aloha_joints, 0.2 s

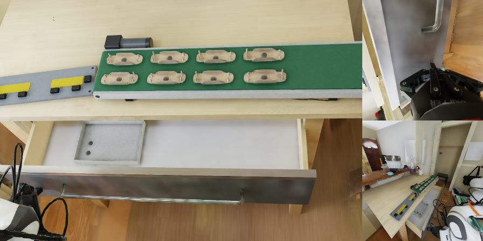R joints -85 -50 132 -128 -84 169 70, 442 315 -143, 71 -19 -68, -66 18 -73, 1. Camera -48 -193 848, 52 6 -85, -17 -97 -17
[-1.489, -0.872, 2.297, -2.236, -1.473, 2.941, 1.224, 0.01]

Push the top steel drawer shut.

[-1.653, -0.994, 2.273, -2.059, -1.560, 3.034, 1.246, 0.00]
